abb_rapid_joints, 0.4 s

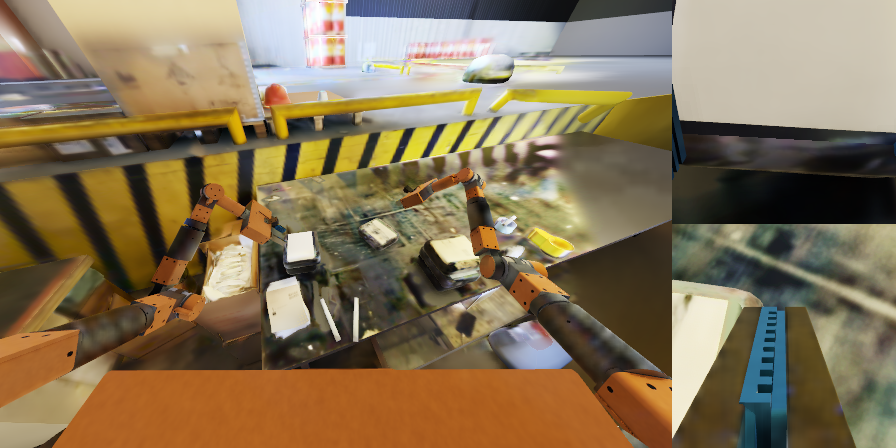R joints 160 -79 -84 -35 34 80 -54, 778 -290 188, 49 47 -73, 69 -72 0, 0. L joints -130 -80 109 -88 -54 98 43, 594 227 162, 13 -59 -80, -97 -22 1, 64. Torso joints 137. Base. Camera 59 -1 704, 74 1 -67, 0 -100 -2
T_ROB_R: MoveAbsJ [160.1,-79.0,-84.4,-35.4,33.5,80.5,-54.4], vmax, fine, tool0;
T_ROB_R: g_MoveTo 0.0;
T_ROB_L: MoveAbsJ [-130.4,-79.8,109.4,-88.2,-54.4,98.3,43.3], vmax, fine, tool0;
T_ROB_L: g_MoveTo 64.2;
Set_torso [137.3];
Set_base [0.0,0.0,0.0];

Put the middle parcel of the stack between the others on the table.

T_ROB_L: MoveAbsJ [-130.2,-76.9,107.2,-90.3,-57.3,102.2,46.4], vmax, fine, tool0;
T_ROB_L: g_MoveTo 64.4;
